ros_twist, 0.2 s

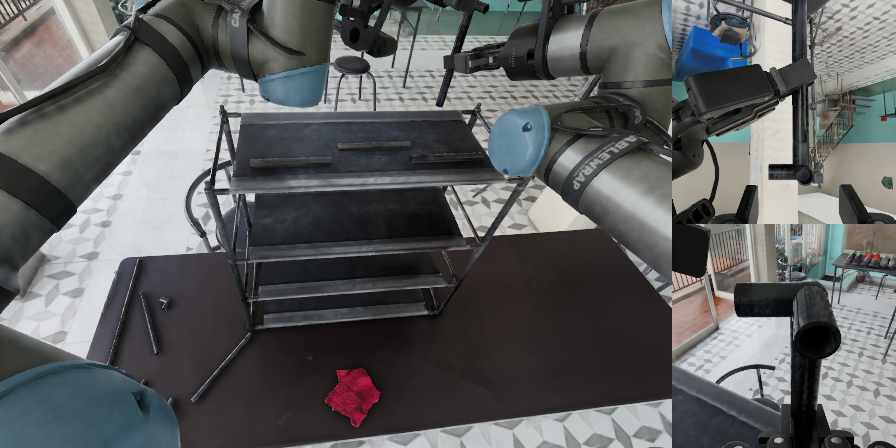R 643 -302 706, 80 42 -43, 47 -88 0, 15. L 613 -258 809, 47 -83 -31, 87 49 0, 56. Camera 74 -4 945, 65 -13 -75, -13 -99 6

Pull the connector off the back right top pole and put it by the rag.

right_twist: {linear: {x: 0.000, y: 0.000, z: 0.000}, angular: {x: 0.00, y: 0.00, z: 0.00}}
right_gripper: {position: 0.000}
left_twist: {linear: {x: 0.018, y: -0.045, z: -0.010}, angular: {x: 0.00, y: 0.00, z: 0.00}}
left_gripper: {position: 0.056}
